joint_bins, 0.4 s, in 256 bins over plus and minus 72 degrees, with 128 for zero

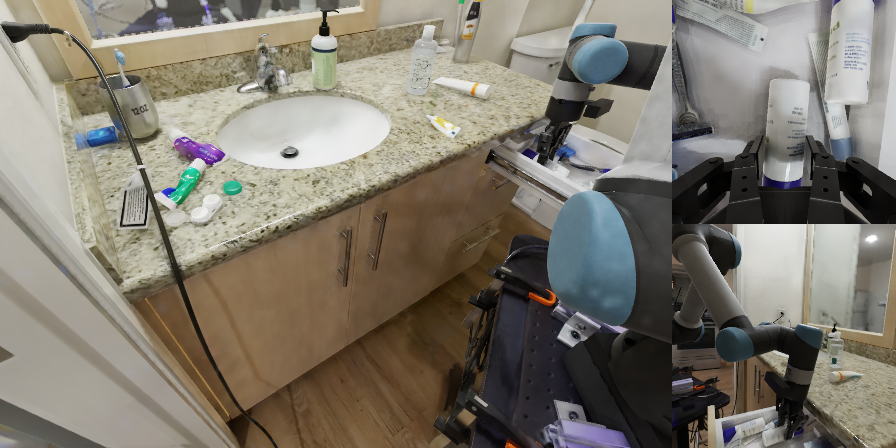R joints -204 -50 98 -129 -96 118, 584 -144 -91, -19 -3 -98, -62 78 9, 35. Camera -130 425 377, 70 -3 -71, -1 -100 3

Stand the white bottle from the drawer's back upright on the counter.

128 125 129 130 128 128 0
